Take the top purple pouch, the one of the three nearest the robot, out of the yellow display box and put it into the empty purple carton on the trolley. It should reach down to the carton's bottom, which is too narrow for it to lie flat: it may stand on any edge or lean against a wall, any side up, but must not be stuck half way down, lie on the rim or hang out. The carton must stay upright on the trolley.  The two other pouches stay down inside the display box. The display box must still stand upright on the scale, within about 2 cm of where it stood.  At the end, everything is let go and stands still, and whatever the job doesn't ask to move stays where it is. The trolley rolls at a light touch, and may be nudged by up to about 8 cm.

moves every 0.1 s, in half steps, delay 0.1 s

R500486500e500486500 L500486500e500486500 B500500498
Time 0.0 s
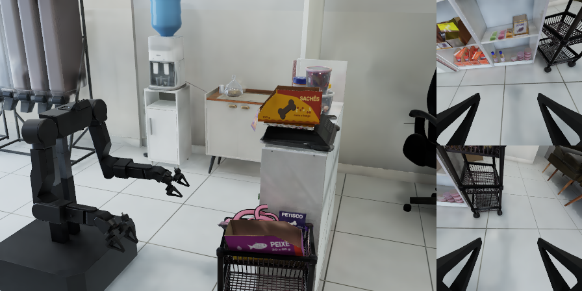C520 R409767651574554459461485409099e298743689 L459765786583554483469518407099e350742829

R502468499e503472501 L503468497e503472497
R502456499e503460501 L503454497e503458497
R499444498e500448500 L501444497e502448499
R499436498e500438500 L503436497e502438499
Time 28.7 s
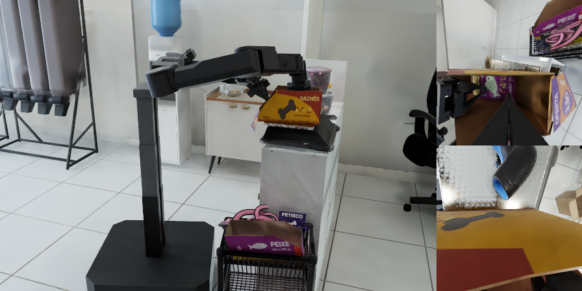C520 R598624717517598507597484482051e530560670 L563622718559567456430570512000e537601817

R490506498
R490504498
R490504498
R492504498
R494504498
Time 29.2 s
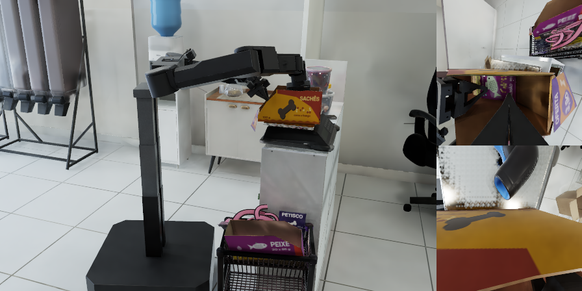C520 R597624717517598508597484482051e530560670 L563622718559567456430570512000e537601817

R496502498
hold
hold
hold
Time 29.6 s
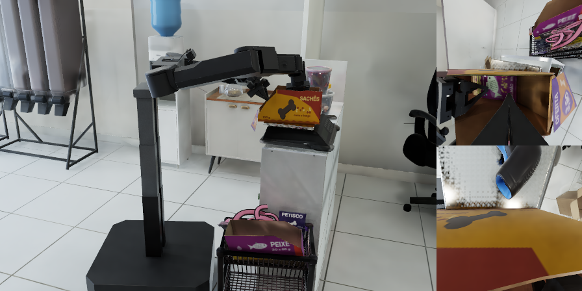C520 R596624717517598508597485483051e530560669 L563622718559567456430570512000e537601817

hold
L504506498
L510512496
L522526491
L529536485500500500500
L529544481e503510484
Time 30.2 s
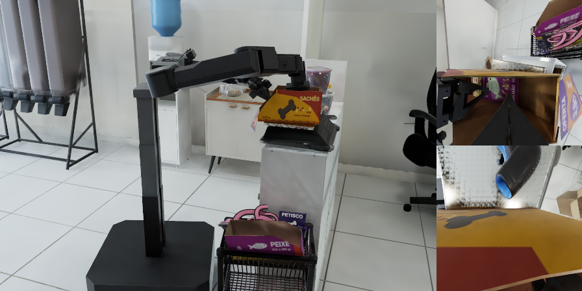C520 R596624717517598508597485483051e530560669 L567623717560566455430571511000e537601816

L527550479500502504500e503516480
L523544485
L519536487
L512530490
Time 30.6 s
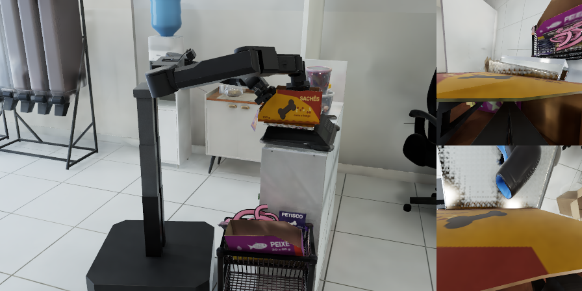C520 R596624717517598508597485483051e530560669 L572629714559566454430570511000e538602814

L508524490
L506522494
L506524494
L504524494
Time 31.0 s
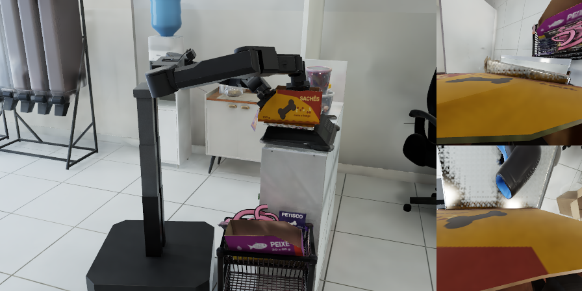C520 R596624717517598508597485483051e530560669 L575633713559567454430570511000e538604813

L502522494
L498516492
L496512494
L496508494
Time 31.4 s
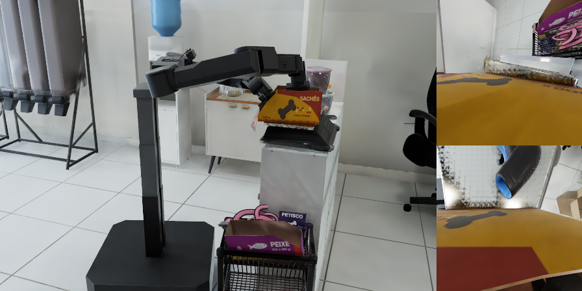C520 R596624717517598508597485483051e530560669 L576635713559567454429570511000e538604812

L496508494
L496508494
L494508494
L494508494
L494506494
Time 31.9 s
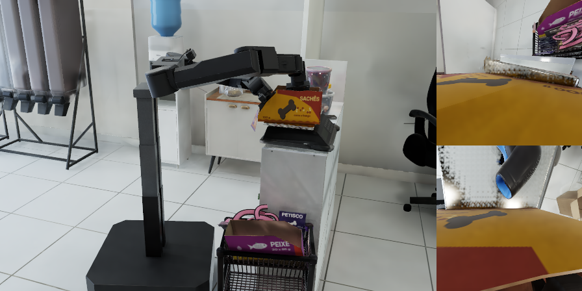C520 R596624717517598508597485483051e530560669 L576635713559567455430570512000e538605812

R500500502 L494506496
R498500502498500498500 L494506496
R496500502 L494506496
R490504502498498496500 L496506498
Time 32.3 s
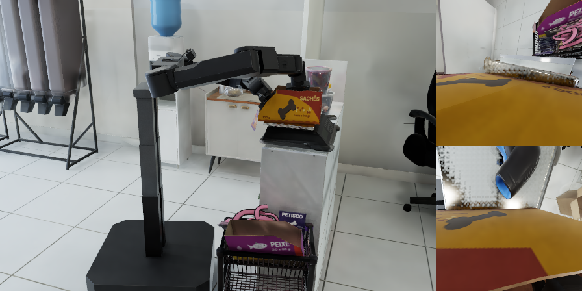C520 R596624717517598508597485482051e530560669 L576635713559567455430570511000e538605812

R486498503 L494506498
R478492505 L494504498
R472482507 L494504500
R466476509 L492502500
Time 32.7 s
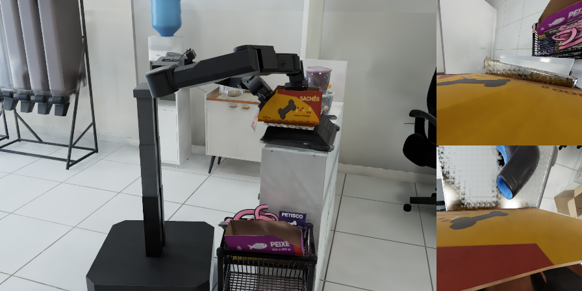C520 R596624717519598507597482481051e529559667 L576635712559567454430570511000e538605812

R460472511 L490502502
R454470514 L490502502
R452474514500494502500 L490502502
R453478516500494502500 L490502504
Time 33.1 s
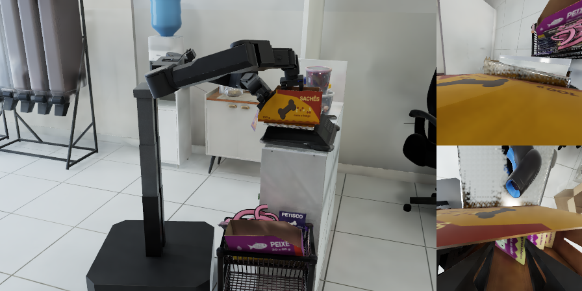C520 R590618718520598507596482480051e526554664 L574635712559567454430570512000e538605812

R457480516 L494504504
R457484516 L494504504
R457488516 L480498509
R455490516500494502500 L466490511
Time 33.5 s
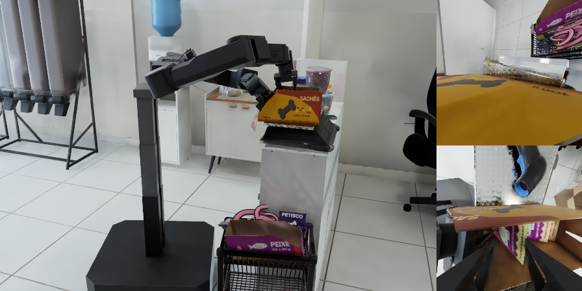C520 R583613719520598506596482481051e522549661 L573635712559567455430570512000e538606812

R455492516500494502500e484476493 L445456518
R455494516e484476493 L431418527
R462502509 L420390543492504496500
R470504503 L410376556488508494500
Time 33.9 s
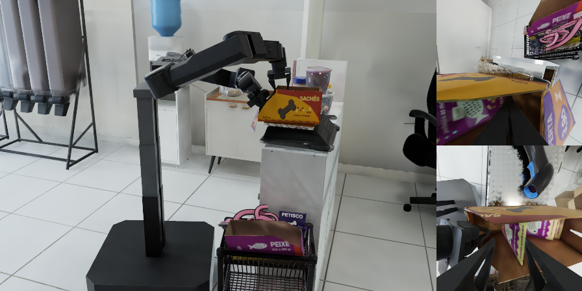C520 R575610721519598507597482483051e519545659 L561631715556570456426566513000e537606816

R484506501 L434402595486512497500
R492506500 L461430626486516501500e430448653
R496506500 L515460658490508506500e401456672
R496506498 L545468660490508506500
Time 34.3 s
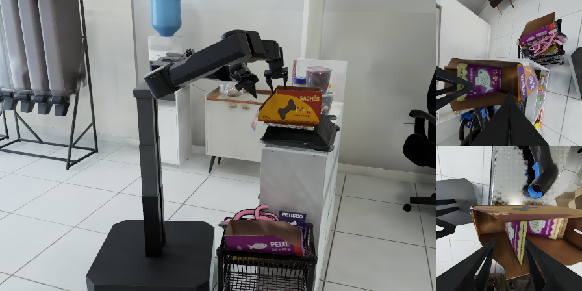C520 R573610721519598508597482483051e518544657 L548618728547569444424564515000e531600832

R498506498 L558478648488504510500
R498506500 L572482645491498512500
R498504500 L561488620493498512500
R498504500 L554486600492496510500
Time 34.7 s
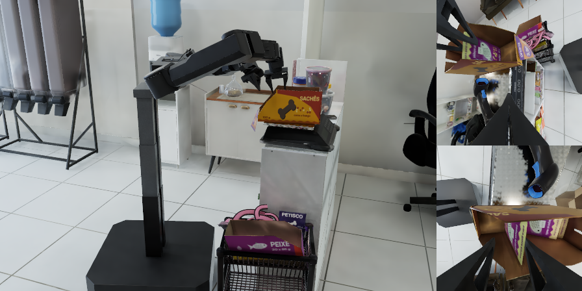C520 R573610721519598507597482483051e518544658 L555616759533568435422558522000e511595857

R498504498 L537484569494496504500
R498504500 L530486551496494500500e481506515
L515488529e488506508
R498504500 L513486517498494498500
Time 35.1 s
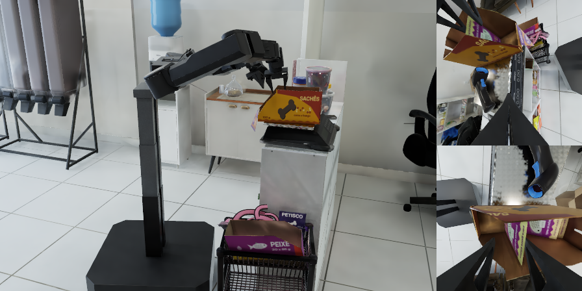C520 R573610721519598507597482483051e518544658 L560616769528568432419555521000e506595861

R498504498 L506484512
L506484510
L504484510
L504484510
R498504500 L504486510
L502490508
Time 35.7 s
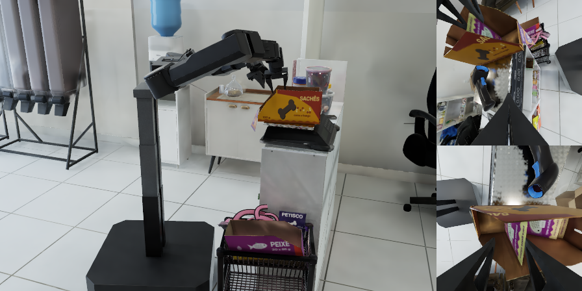C520 R573610721519598507597482483051e518544658 L561616770529568432419555520000e505596862

R498504500 L502492504
L502494502
R498504500 L502494500
L502494500
hold
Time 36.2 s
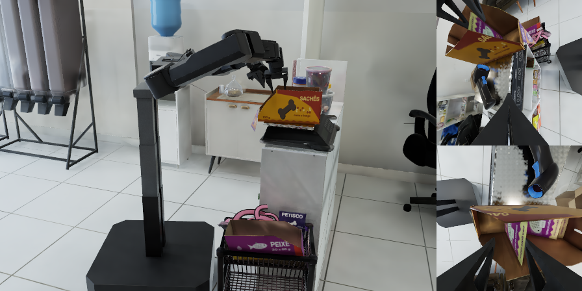C520 R573610721519598507597482483051e518544658 L561615771530568432419555520000e505596862

hold
hold
R490502500
R484500503
R480500503
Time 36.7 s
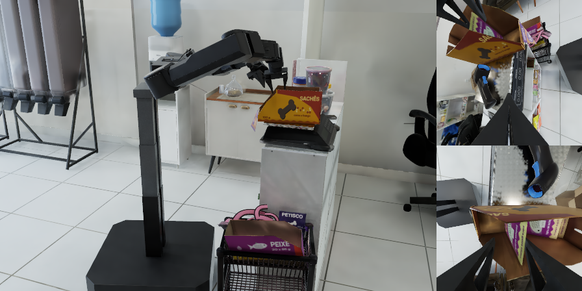C520 R572610721519598507597482482051e518544658 L561615771530568432419555519000e505596862

R482500503
R488494500
R494486500
R500476500
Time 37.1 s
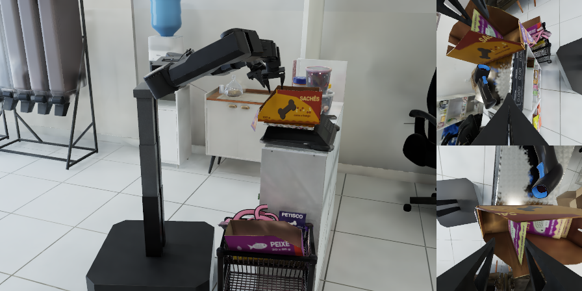C520 R569610722518598507597483483051e517543657 L561615771530568432419555519000e505596862

R504468498
R510468500
R514464499
R526468499502504496500e495482516
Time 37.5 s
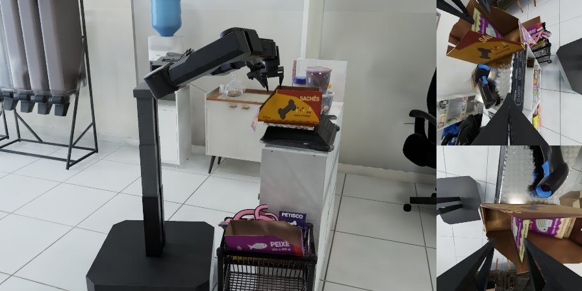C520 R568609721516599506598485485051e516542657 L561615771530568432419555519000e505596862

R536470499500504498500e499484524
R544482488496506498500
R542494488498506500500
R532506489500506504500
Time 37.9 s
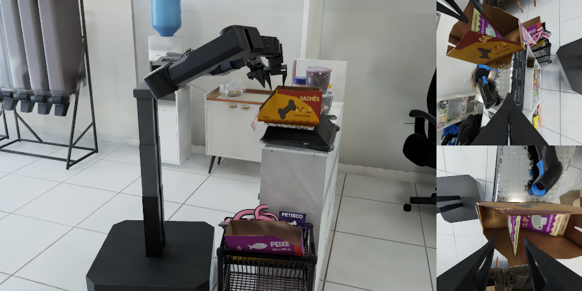C520 R571606720515599504598486485051e517541660 L561615771530568432419555519000e505596862

R522520497500506508500
R514528501496504506500
R514528503496502504500
R514520501
